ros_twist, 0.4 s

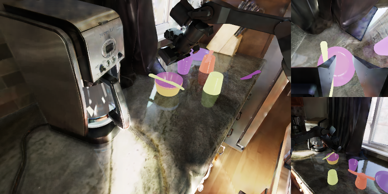R 519 8 130, 52 -7 -85, -12 -99 1, 35. Camera 189 547 420, 52 -60 -61, -75 -67 2

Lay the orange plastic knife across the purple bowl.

twist: {linear: {x: -0.014, y: -0.250, z: 0.007}, angular: {x: -0.03, y: -0.09, z: -0.87}}
gripper: {position: 0.035}
